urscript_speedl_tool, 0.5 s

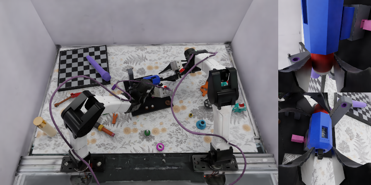R 102 837 600, -96 22 -15, -23 -41 88, 32. L -14 867 574, 22 51 83, 18 82 -55, 40. Camera 963, -2 86 51, 100 2 0

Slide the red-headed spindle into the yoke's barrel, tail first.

speedl(in_tool([-0.029, -0.012, 0.002, 0.00, -0.01, 0.01]), a=5) # right
rq_move(168) # right
speedl(in_tool([0.000, 0.000, 0.000, 0.00, 0.00, 0.00]), a=5) # left
rq_move(186) # left
